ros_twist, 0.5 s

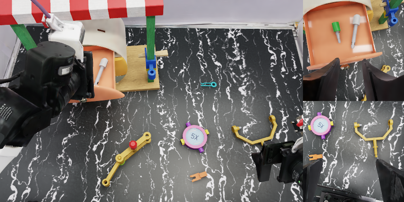R 175 -278 236, 80 17 -57, 21 -98 0, 89. L 316 181 322, 83 -6 -56, -7 -100 0, 37. Camera -7 10 853, 44 1 -90, 3 -100 0

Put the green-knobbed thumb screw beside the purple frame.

right_twist: {linear: {x: 0.000, y: 0.000, z: 0.000}, angular: {x: 0.00, y: 0.00, z: 0.00}}
right_gripper: {position: 0.089}
left_twist: {linear: {x: 0.042, y: 0.015, z: -0.033}, angular: {x: 0.00, y: -0.01, z: 0.12}}
left_gripper: {position: 0.037}
